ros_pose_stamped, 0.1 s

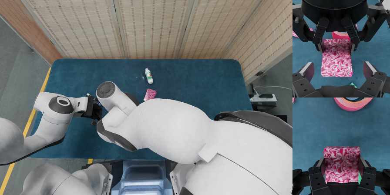R 320 93 129, 0 0 -100, -100 1 0, 54. L 317 152 151, -2 -73 -69, -100 2 1, 80. Camera 104 -49 903, 37 0 -93, -4 -100 -2
right_pose: {position: {x: 0.3200, y: 0.0926, z: 0.1289}, orientation: {x: -0.702, y: 0.712, z: 0.001, w: 0.001}}
right_gripper: {position: 0.0535}
left_pose: {position: {x: 0.3169, y: 0.1523, z: 0.1514}, orientation: {x: 0.646, y: -0.654, z: 0.273, w: 0.285}}
left_gripper: {position: 0.0800}

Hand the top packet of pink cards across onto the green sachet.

right_pose: {position: {x: 0.3199, y: 0.0926, z: 0.1289}, orientation: {x: -0.701, y: 0.713, z: 0.001, w: 0.001}}
right_gripper: {position: 0.0395}
left_pose: {position: {x: 0.3214, y: 0.1471, z: 0.1339}, orientation: {x: 0.648, y: -0.658, z: 0.268, w: 0.272}}
left_gripper: {position: 0.0799}
